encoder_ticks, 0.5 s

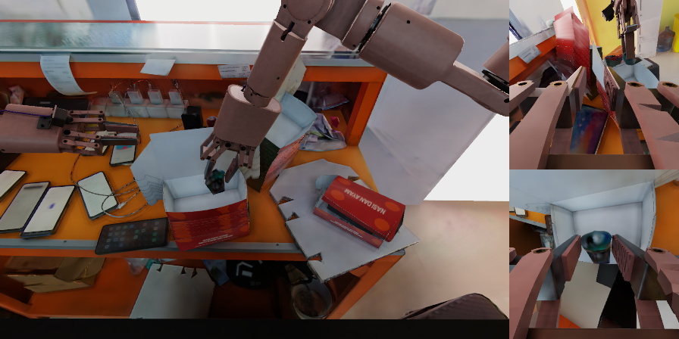R joints 12 96 28 -45 91 86 59, 395 77 213, 2 41 -91, 15 -90 -40, 36. L joints 44 19 -52 -105 -143 40 77, 444 252 276, 24 -93 -27, -94 -16 -30, 22. Torso joints 81. Base. Head 0 46. Camera 58 0 575, 69 0 -72, 0 -100 0
2179,3135,2372,1533,3088,3031,2717,36,2547,2262,1456,852,421,2504,2927,22,81,0,0,2048,2047,2569

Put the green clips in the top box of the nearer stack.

2177,3176,2376,1599,3075,3020,2678,0,2547,2262,1456,852,421,2504,2927,23,81,0,0,2048,2048,2567
